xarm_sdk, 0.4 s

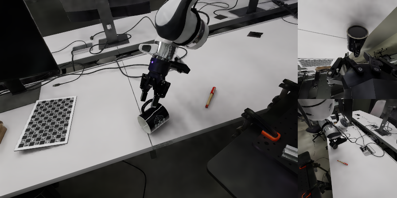R 484 243 115, -19 62 -76, -98 -8 18, 61. Camera 49 470 572, 66 -35 -67, -57 -81 -13
arm.set_servo_cartesian([483.9, 243.3, 115.1, 167.0, 38.5, -93.5])
arm.set_gripper_position(592)

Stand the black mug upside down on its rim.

arm.set_servo_cartesian([480.9, 241.1, 113.3, 166.2, 38.3, -93.1])
arm.set_gripper_position(162)
